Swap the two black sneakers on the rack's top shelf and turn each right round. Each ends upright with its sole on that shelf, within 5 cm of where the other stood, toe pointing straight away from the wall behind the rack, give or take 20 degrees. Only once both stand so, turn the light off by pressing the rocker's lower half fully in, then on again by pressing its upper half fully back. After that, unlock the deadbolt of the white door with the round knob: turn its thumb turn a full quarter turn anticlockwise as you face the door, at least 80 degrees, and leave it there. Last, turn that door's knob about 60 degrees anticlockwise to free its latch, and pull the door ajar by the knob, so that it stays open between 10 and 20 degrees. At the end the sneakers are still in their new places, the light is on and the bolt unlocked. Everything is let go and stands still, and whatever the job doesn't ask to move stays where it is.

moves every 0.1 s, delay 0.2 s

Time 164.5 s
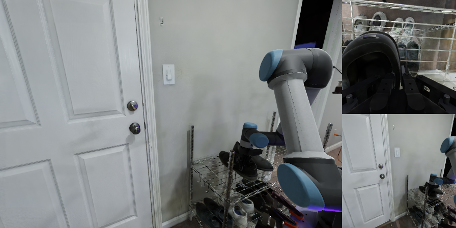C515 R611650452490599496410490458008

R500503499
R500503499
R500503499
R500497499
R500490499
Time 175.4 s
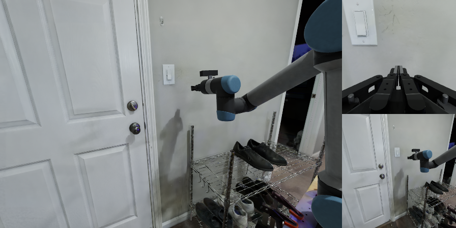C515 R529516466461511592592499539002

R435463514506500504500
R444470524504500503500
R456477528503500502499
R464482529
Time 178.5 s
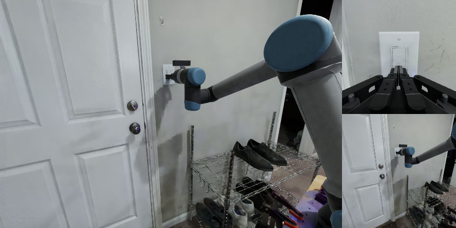C515 R497500478460500592592500540001

R499500505
R499500505
R499500504
R500501504
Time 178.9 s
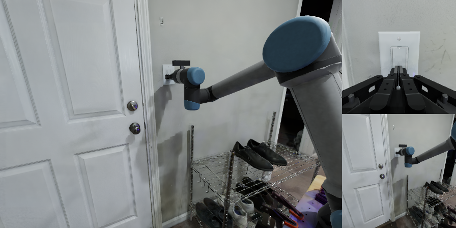C515 R497500479460500592592500540001

R500501504
R500501503
R500500503
R500500503
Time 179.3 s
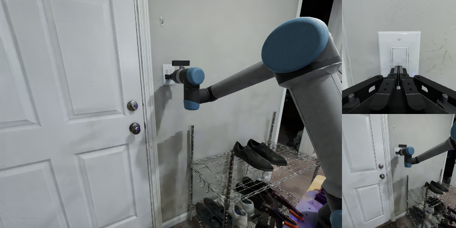C515 R497500479460500592592500540001

R500500503
R500500503
R500500500
hold
R501500499
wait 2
R503499496
R505499493
R506491491
R506482491
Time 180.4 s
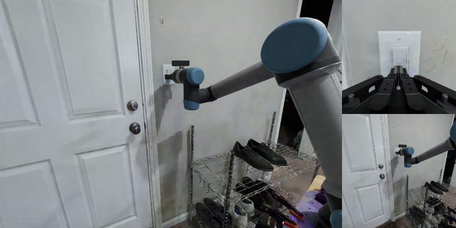C515 R496500479460501592592499540001

R504478495
R501476499
R501480501
R500485501
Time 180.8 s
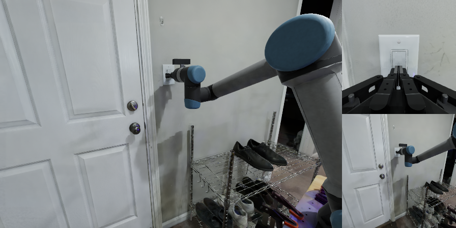C515 R497498478460501592592499540001

R501489500
R501492499
R502493499
R502494499
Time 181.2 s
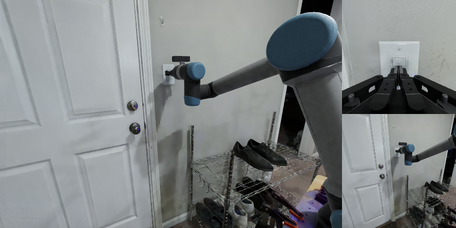C515 R497495478460501592592499540001

R502495499
R502496499
R501498500
hold
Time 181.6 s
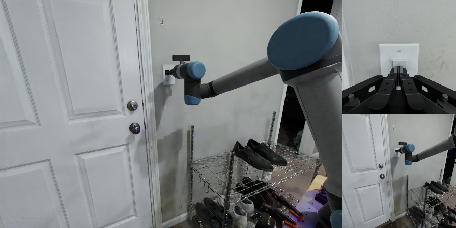C515 R497494478460501592592499540001

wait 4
R499501502
R499502503
R498502504
R498503504500500501499
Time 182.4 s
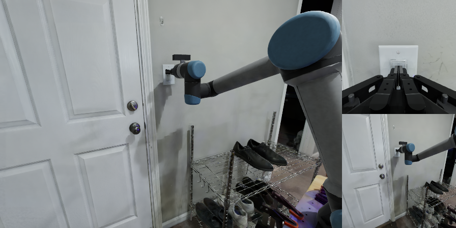C515 R497493478460500592592500540001

R497504504
R497504504
R497504504
R497504504
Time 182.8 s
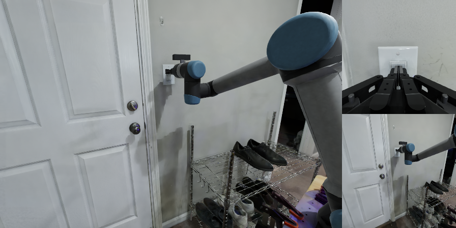C515 R497493479460500592592500540001

R497504504
R498504504
R498504503
R498505503
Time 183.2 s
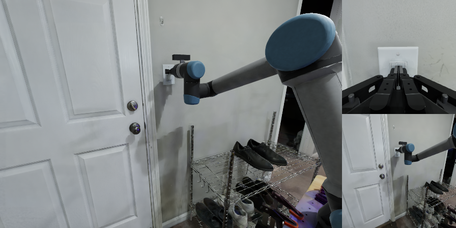C515 R497493479461499592592500539001

R498505503
R500500500
hold
R501500499
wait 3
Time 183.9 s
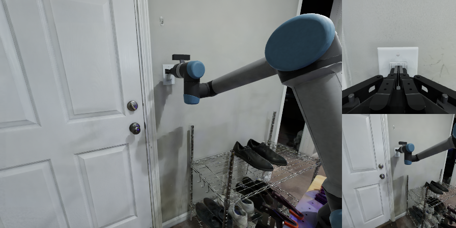C515 R497493480461500592592500539001

R502502494
R504502490
R499508480501500498499
R494514471502500496499
R478529462505500491514
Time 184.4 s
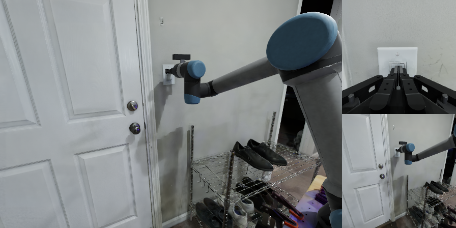C515 R498493479461500592592500539001

R463541455507500487507
R446555453508500482514
R433566452509500479514
R425573452510500477511
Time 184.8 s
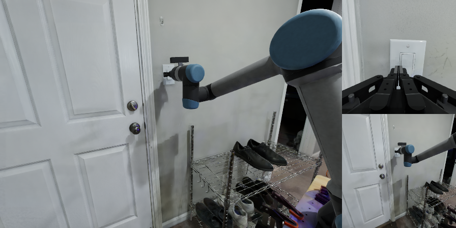C515 R493498471460499592592493539006

R420576452510500476512
R418577453510500476514
R418577453510500476513
R419574461509500478511
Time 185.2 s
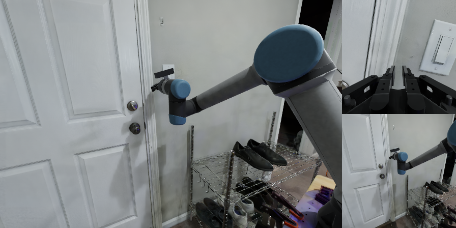C515 R477513460460499592589474538018

R420571468509500481510
R428560485507500486506
R436550499505500490505
R450536511503500494500
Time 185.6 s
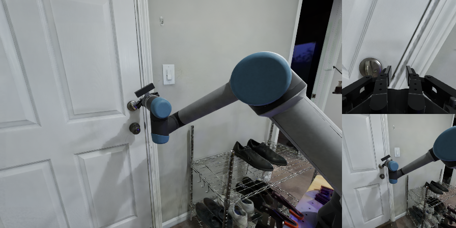C515 R457530451460500592582455535029

R462525518501500496500
R475516517
R484511514
R490508510500500499488
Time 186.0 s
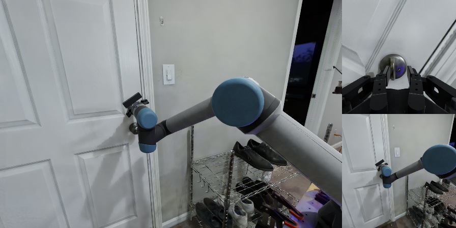C515 R444539453460499592579449534033

R494507506500500499488
R496506504500500499488
R497506502
R498506501
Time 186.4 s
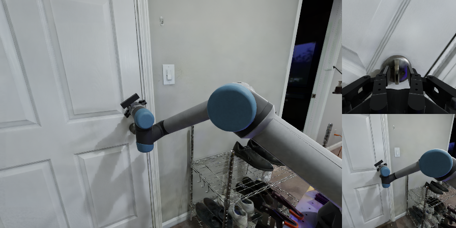C515 R442540456460499592579449534028

R499505501
R499505501
R499504501
R499502500
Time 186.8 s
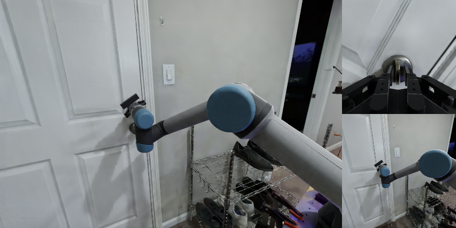C515 R441540456460500592579448534020

hold
hold
hold
hold
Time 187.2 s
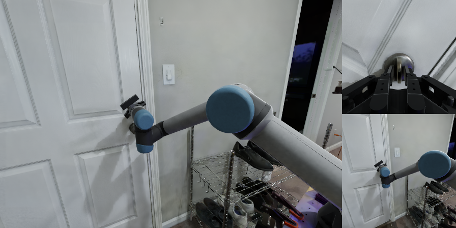C515 R441541456460500592578448534020

R501499500500500500492
R501499500500500500492
R501499500500500500488
R501499500500500500488
R500499500500500500490
R500499499500500499492
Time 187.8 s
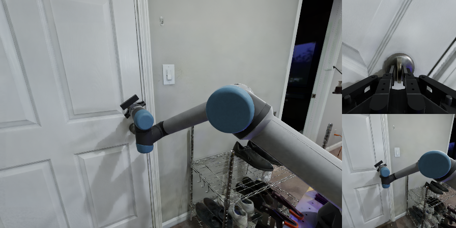C515 R441541456460500592578448534014

R500499499504500491490
R500499499508500484491
R500499499515500467491
R500499499521500454491
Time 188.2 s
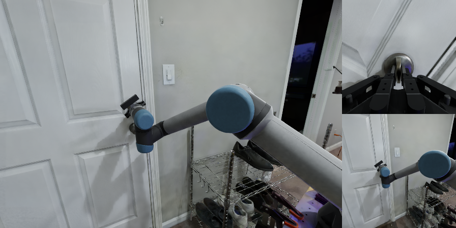C515 R441541456460500592577446533010

R500499499526500443491
R500499499529500436491
R500499499531500433491
R500499499531500431491
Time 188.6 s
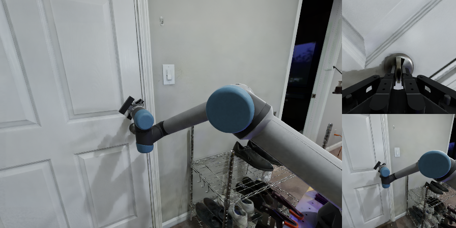C515 R441541457460500592549415521010

R500499499532500430491
R500499499532500430491
R500499500528500438491
R500499500525500447491
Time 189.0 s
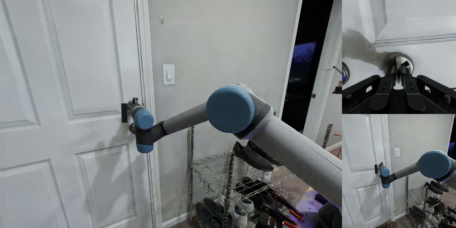C515 R442541457460500592493400496010

R500499500517500463491
R500499499511499477491
R500499499506499488491
R500499499503499494491
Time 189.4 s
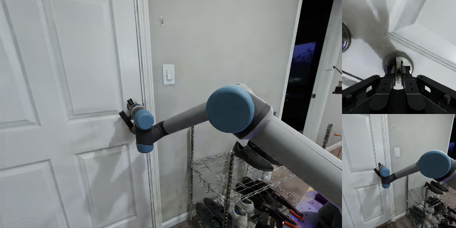C515 R441540456460499592456412480010

hold
R500499499501500499521
R500499499500500500520
R502499496500500500521
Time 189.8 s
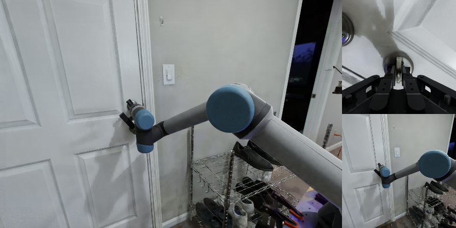C515 R441540456460499591450417477010

R503499494500500500521
R509499482499500503524
R513498470497500506510
R519503459493500516525
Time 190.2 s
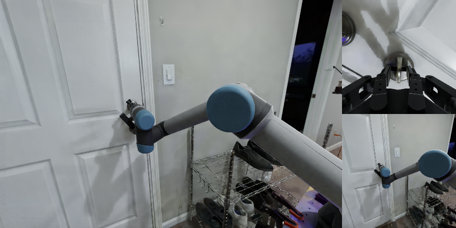C515 R442541456459499591449417477031

R523508450489500525525
R522524454483501538526
R519539461478501548524
R515555473474501557517
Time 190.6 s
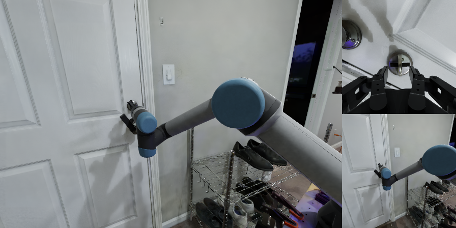C515 R445542447459500591458412481046

R510567483471500564512
R506576492470500566510
R504581497469500566508
R499573507473500557506
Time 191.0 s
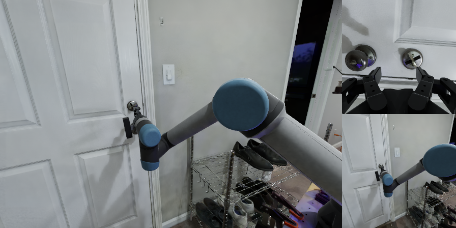C515 R449553440460499592500400499065

R495563515477500548506
R489545527484500534500
R485530536490500522500
R484518538494501513500
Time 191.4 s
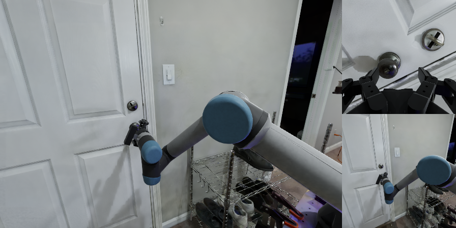C515 R449570440460500592547414520072

R484511538497501507500
R488507530498501503488
R491505523499500502488
R494504515499500501488
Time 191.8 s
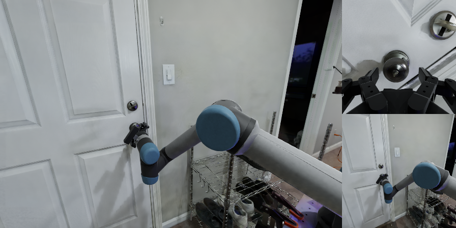C515 R445575449460500592559423525073

R497504509
R498504506
R499504503
R500504503
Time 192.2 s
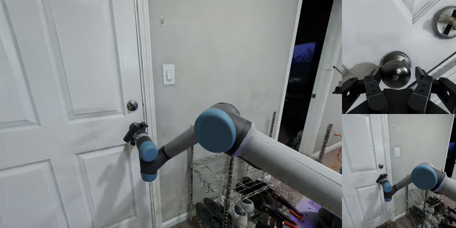C515 R444575453460500592559423526061

R500504502
R500503502
R500502501
hold
